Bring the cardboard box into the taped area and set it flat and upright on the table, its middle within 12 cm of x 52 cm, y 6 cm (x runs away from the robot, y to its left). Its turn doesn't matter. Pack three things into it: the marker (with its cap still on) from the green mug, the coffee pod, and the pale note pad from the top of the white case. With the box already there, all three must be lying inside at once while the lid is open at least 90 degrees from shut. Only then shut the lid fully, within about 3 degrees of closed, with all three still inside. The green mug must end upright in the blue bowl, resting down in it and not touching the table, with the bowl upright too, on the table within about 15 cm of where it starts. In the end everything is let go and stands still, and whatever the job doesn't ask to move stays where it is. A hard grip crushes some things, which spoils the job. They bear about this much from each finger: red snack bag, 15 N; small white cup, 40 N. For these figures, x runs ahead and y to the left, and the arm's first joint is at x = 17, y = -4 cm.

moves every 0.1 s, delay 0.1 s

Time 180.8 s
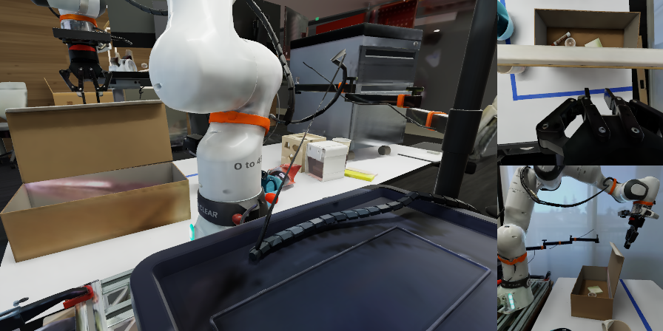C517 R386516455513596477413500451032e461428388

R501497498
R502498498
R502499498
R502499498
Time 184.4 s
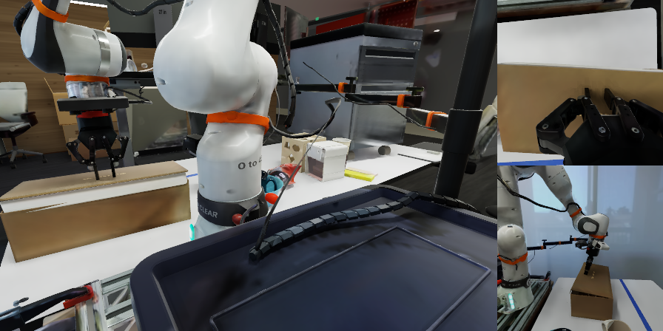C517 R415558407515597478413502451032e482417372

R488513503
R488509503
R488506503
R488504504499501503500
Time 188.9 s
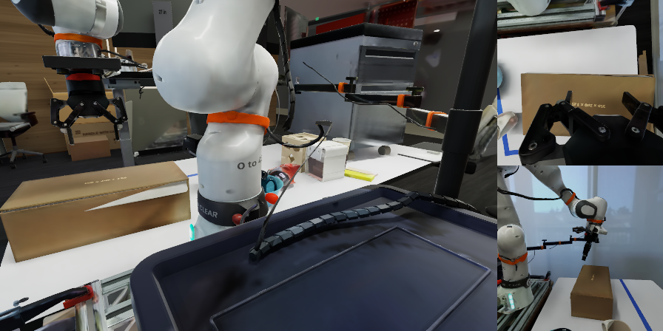C517 R415537403513597478412500452089e497415364

hold
hold
hold
hold
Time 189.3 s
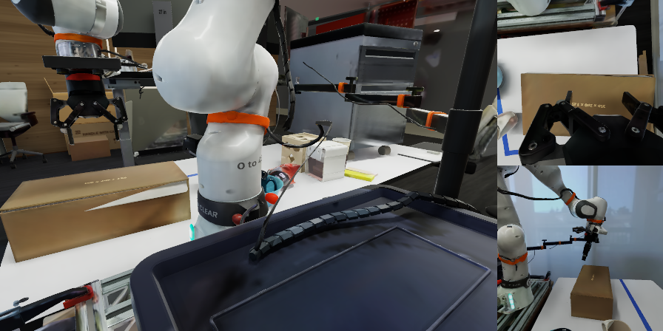C517 R415537403513597478412500452089e497415364

hold
hold
hold
hold
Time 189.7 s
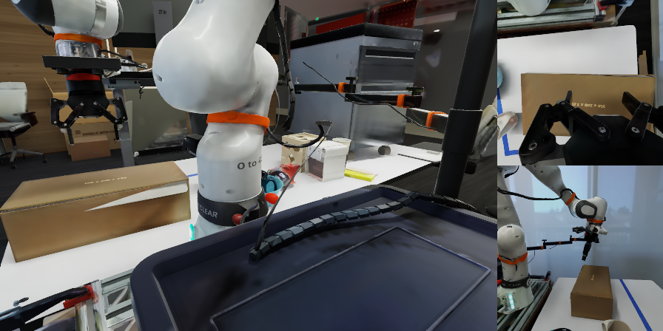C517 R415537403513597478412500452089e497415364

done
